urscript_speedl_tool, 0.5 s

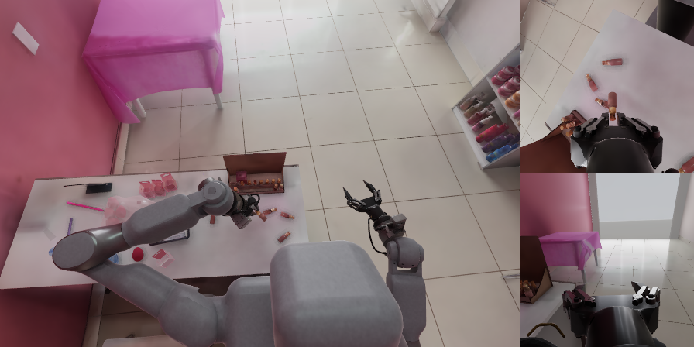R 355 918 382, -31 29 91, 95 2 32, 88. L -24 940 280, 36 92 13, -71 37 -60, 14. Camera 1045, -1 90 43, 100 1 0

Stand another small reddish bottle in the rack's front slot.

speedl(in_tool([0.000, 0.000, 0.000, 0.00, 0.00, 0.00]), a=5) # right
rq_move(0) # right
speedl(in_tool([-0.037, -0.079, 0.025, 0.01, -0.27, 0.35]), a=5) # left
rq_move(255) # left
